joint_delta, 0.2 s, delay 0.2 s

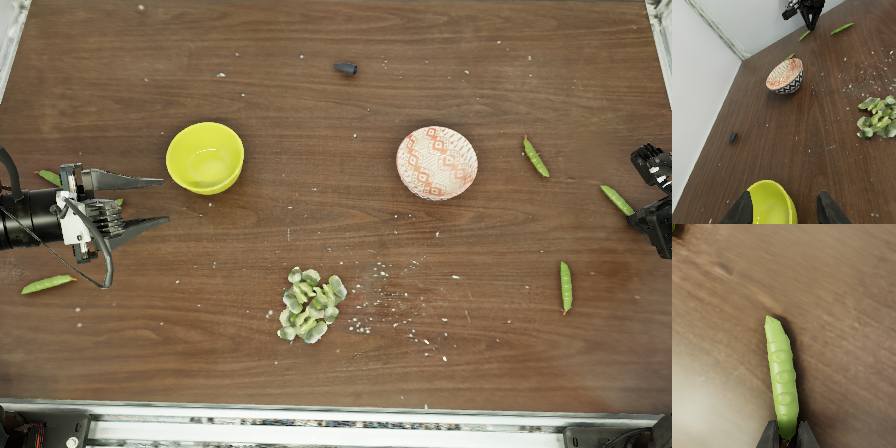R joints -18 97 44 -18 -20 -44, 322 -450 14, 39 22 -89, 48 -88 0, 9. L joints -14 67 31 2 51 61, 261 197 185, 32 -89 -34, -84 -10 -53, 36. Camera 31 -19 726, 36 2 -93, 3 -100 -1

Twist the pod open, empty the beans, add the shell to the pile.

R534368478478488497498 L440631609531508491499
